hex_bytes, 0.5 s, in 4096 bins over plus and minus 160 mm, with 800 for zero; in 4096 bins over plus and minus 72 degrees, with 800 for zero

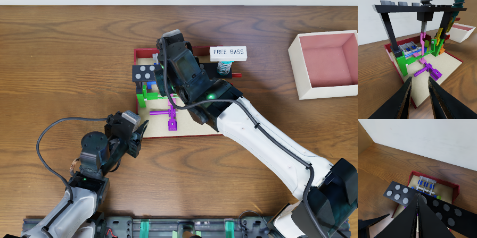R -24 656 366, -32 63 71, 92 2 39, 0. L -102 785 262, 51 35 78, 84 -3 -54, 31. Camera 900, 0 95 32, 100 0 0

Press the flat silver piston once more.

7F47FF802800803806FFF800800800800800800A91
